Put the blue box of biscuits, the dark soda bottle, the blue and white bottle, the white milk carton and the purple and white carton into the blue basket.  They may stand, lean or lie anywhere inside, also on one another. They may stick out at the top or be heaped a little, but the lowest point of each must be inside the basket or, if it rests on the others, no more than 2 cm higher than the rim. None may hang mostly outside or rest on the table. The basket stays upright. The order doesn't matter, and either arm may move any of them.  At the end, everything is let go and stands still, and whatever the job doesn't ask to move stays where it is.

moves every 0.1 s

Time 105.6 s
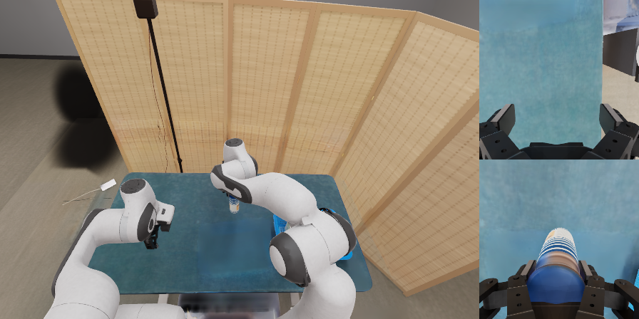C546 R502729407502600497599499516043e549632305 L426718347500600500497500400085e434636229

R536495495504501502490
R538494494503500501490
R543493494503500501490
R534495495503500501490
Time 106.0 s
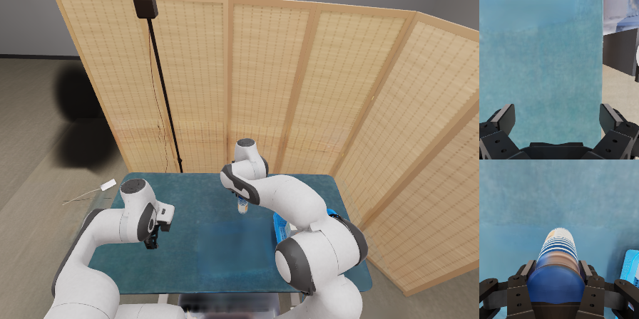C546 R513726405501600497599499516043e552629299 L426718347500600500497500400085e434636229

R536495495503501501490
R538494494503500501490
R543493493503500501490
R534495495503500501490
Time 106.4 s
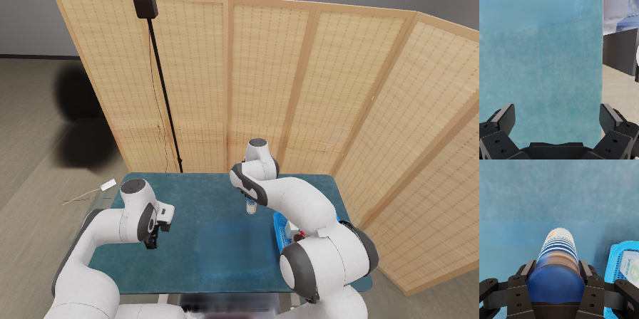C546 R522725404501600497599499516043e554627295 L426718347500600500497500400085e434636229

R536494494503501501490
R538494493503500501490
R543494493503500501490
R534495495503500501490
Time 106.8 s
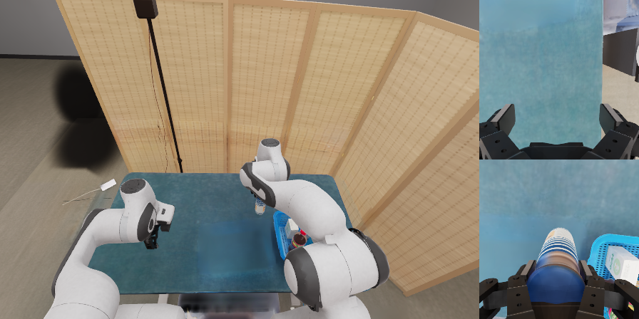C546 R535722402501600498599499516043e556626290 L426718347500600500497500400085e434636229

R536496494
R538497493
R543497493
R535498495
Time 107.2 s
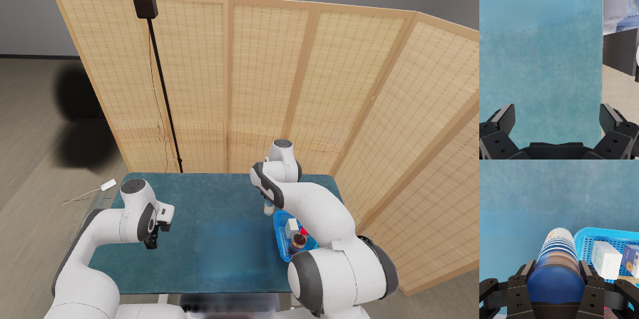C546 R546721400501600498599499516043e557625286 L426718347500600500497500400085e434636229

R536498494
R538499494
R543500493
R534500494
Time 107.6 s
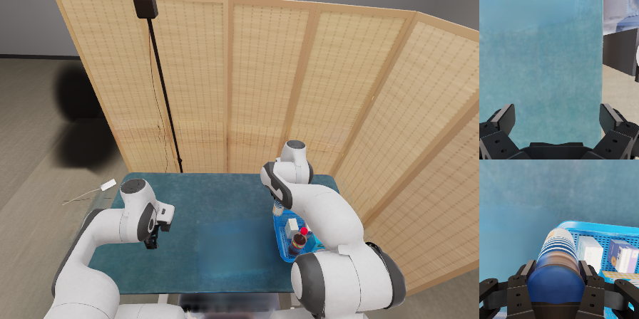C546 R558720398501600498599500516043e559624284 L426718347500600500497500400085e434636229

R536500494
R538500494
R544500494
R535500495
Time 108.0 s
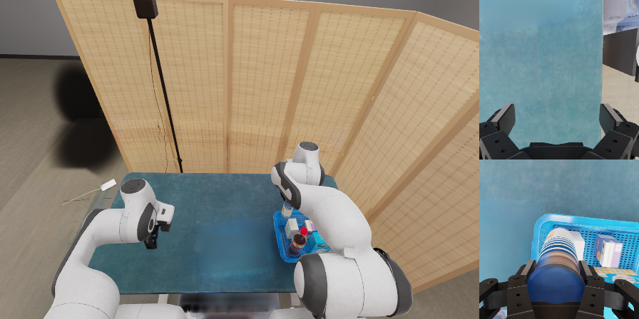C546 R569720396500600498599500516043e560624282 L426718347500600500497500400085e434636229

R537500495
R538500495
R544500494
R536501495
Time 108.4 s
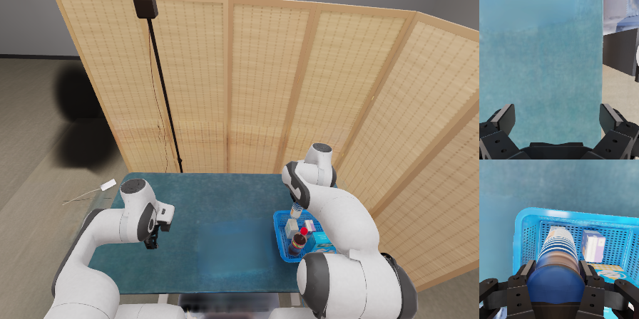C546 R580719395500600498599501515043e562624281 L426718347500600500497500400085e434636229

R538501495
R540501494
R545501494
R536501496
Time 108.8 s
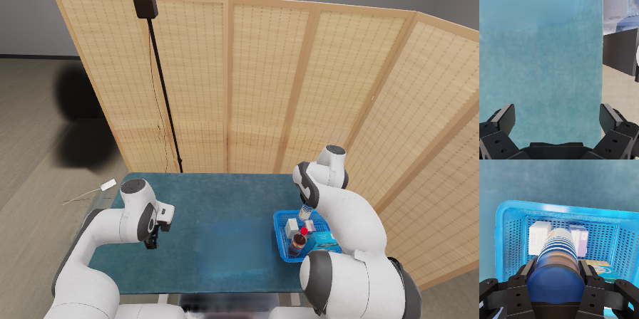C546 R591719392499600498599501515043e563624281 L426718347500600500497500400085e434636229

R539502496
R541503497
R547503497
R539503500
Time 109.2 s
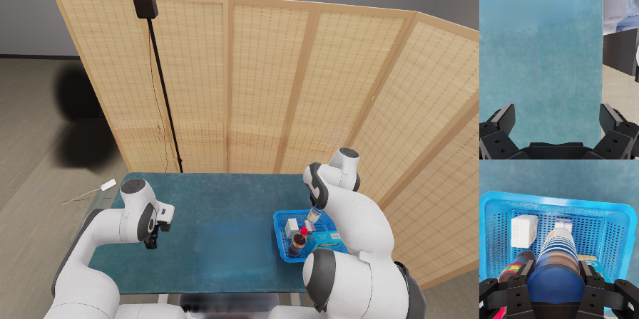C546 R602719389498600499599502515043e565624280 L426718347500600500497500400085e434636229

R542507501
R544511503
R550515504
R541514506501500497490
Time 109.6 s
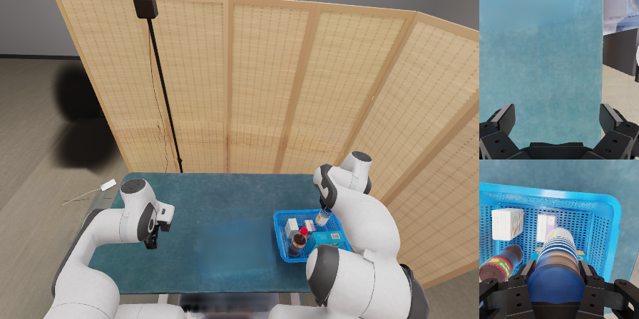C546 R612721386498600499599502515043e566624282 L426718347500600500497500400085e434636229

R534525508501501497490
R526535509501500497490
R523545510502500497490
R518552508
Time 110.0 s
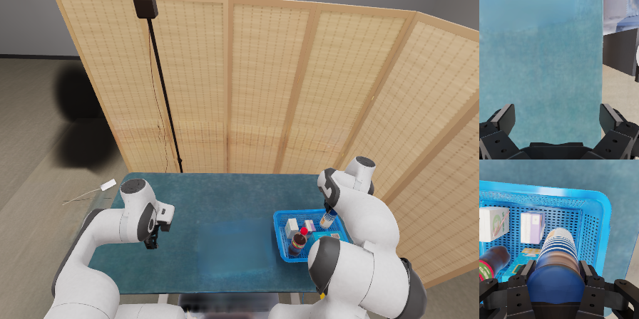C546 R618729387499600498599501515043e569625287 L426718347500600500497500400085e434636229

R514553506
R510549505
R508541506
R507527506
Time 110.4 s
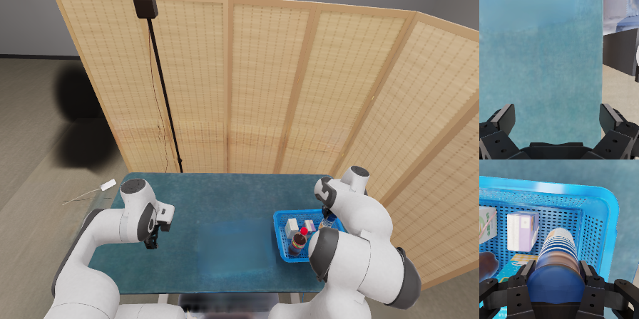C546 R620742387499600498599501515043e571627293 L426718347500600500497500400085e434636229

R507522506
R507519506
R507519505
R507519505
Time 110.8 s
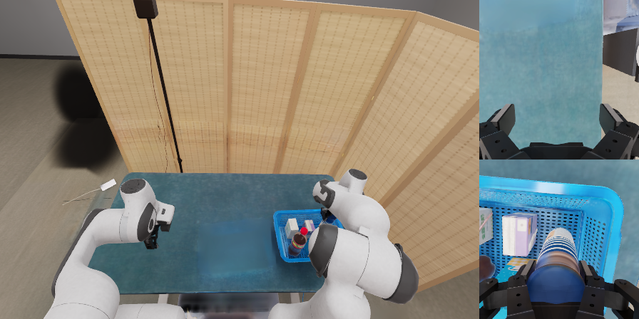C546 R620747387499600498599501515043e571628295 L426718347500600500497500400085e434636229

R507518504
R506516505
R506515505
R506515505
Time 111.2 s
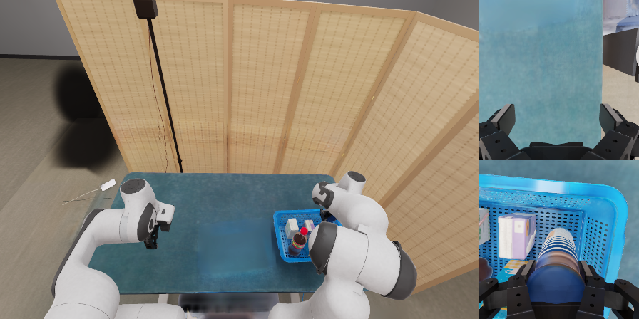C546 R620750387499600498599501515043e572629297 L426718347500600500497500400085e434636229

R506514505
R506512504
R506509504
R506507505
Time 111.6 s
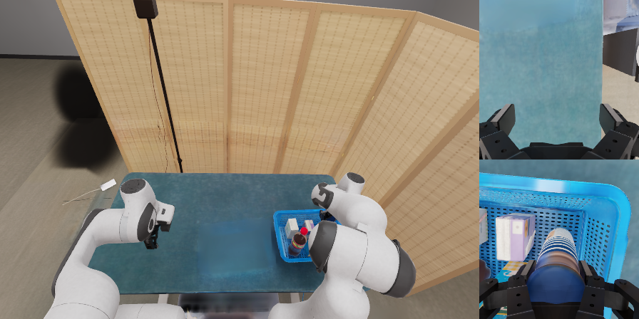C546 R620752387499600498599501515043e572629298 L426718347500600500497500400085e434636229

R506506505
R506506505
R505506503
R504504501
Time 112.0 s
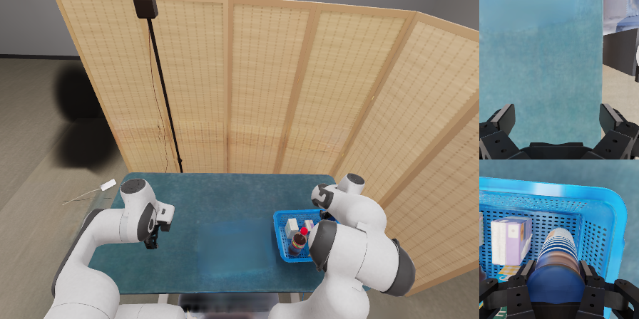C546 R621753388500600500599500515043e572629298 L426718347500600500497500400085e434636229

R502502501
hold
hold
hold
hold
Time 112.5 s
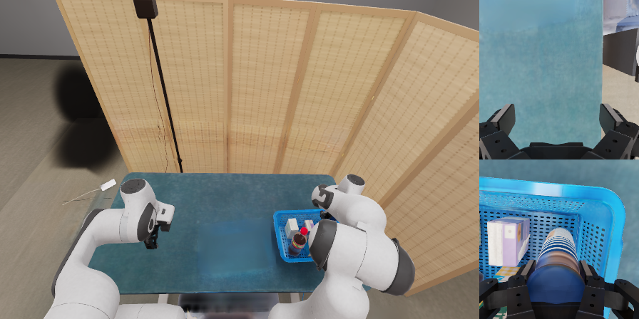C546 R622754388501600500599499515043e573630299 L426718347500600500497500400085e434636229

R499499500500500500526
R499499500500500500526
R499499500500500500526
R499499500499500501519
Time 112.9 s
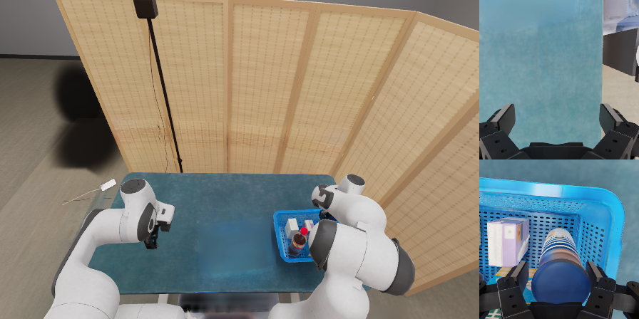C546 R622753388501600501599499515064e573629299 L426718347500600500497500400085e434636229

R499500500499500501510
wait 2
R499501498
R499501498
R499501498
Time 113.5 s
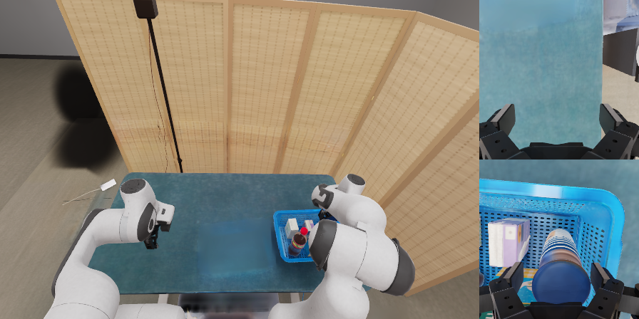C546 R621753388500600501599500515069e572629299 L426718347500600500497500400085e434636229

hold
hold
hold
R501485500
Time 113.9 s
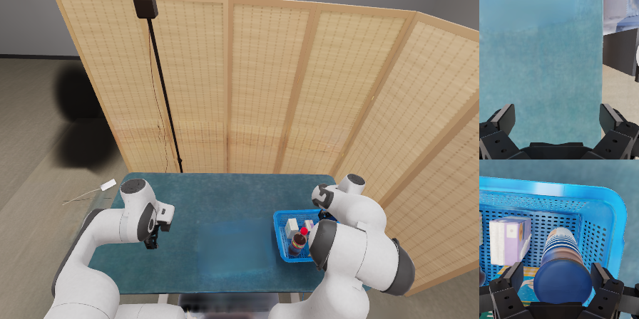C546 R621753388500600500599500515069e572629298 L426718347500600500497500400085e434636229

R501470500
R501454500
R501443499
R501438497
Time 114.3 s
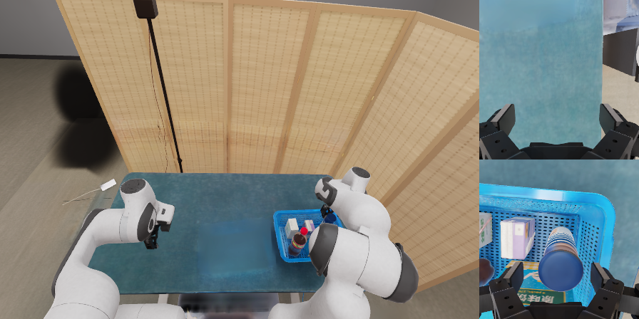C546 R621744389498600499599502515069e572628295 L426718347500600500497500400085e434636229

R502438495
R502440494500499497516
R503441494499500497516
R503459494499500497512
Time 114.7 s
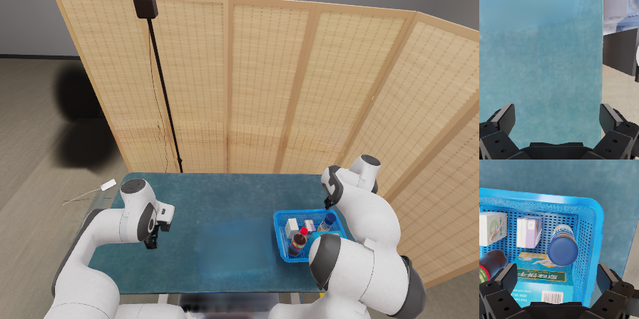C546 R621726389497600501599503515082e569626287 L426718347500600500497500400085e434636229

R504477495499500496500
R505493495498501496500
R505501495498501496500
R505502495498501496500
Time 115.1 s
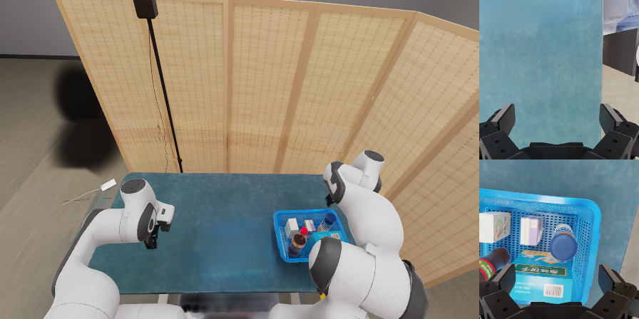C546 R621719389497600501599502516085e569625285 L426718347500600500497500400085e434636229

R505502495498501496500
R504502496498501497500
R502502497
R500502498
